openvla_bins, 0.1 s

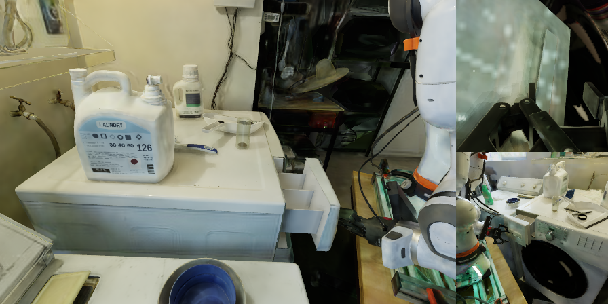R 311 191 655, -50 -4 87, 69 58 43, 55. Camera 479, 3 -88 -48

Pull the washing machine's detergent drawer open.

128 128 128 128 128 128 162
